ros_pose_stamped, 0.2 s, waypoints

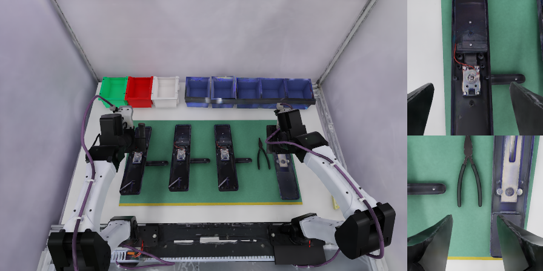R 295 -233 157, 54 1 -84, 1 -100 0, 51. L 308 305 173, 70 0 -72, 0 -100 1, 84. Camera -104 50 972, 48 -1 -88, -1 -100 1
right_pose: {position: {x: 0.2947, y: -0.2334, z: 0.1567}, orientation: {x: -0.959, y: -0.006, z: -0.283, w: 0.002}}
right_gripper: {position: 0.0511}
left_pose: {position: {x: 0.3082, y: 0.3054, z: 0.1734}, orientation: {x: 0.927, y: 0.002, z: 0.375, w: 0.002}}
left_gripper: {position: 0.0844}

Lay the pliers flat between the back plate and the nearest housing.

finished: true
